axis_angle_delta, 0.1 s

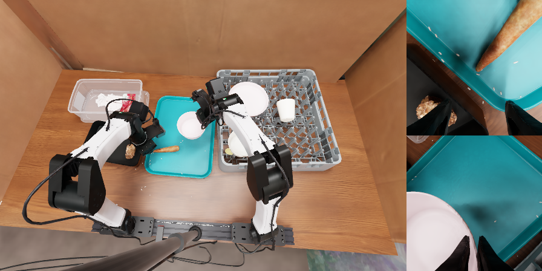R 433 -4 147, 25 46 -85, 70 -69 -17, 7. L 308 215 83, 1 -3 -100, -71 -71 1, 51. Camera 35 -36 872, 40 2 -92, 6 -100 1

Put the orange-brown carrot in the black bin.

right position: -0.7 -3.5 3.9; rotation: 0.69 -0.53 0.48 4.2; gripper: 0.0
left position: 1.0 -3.0 1.3; rotation: 0.00 -0.05 -1.00 14.1; gripper: 5.1
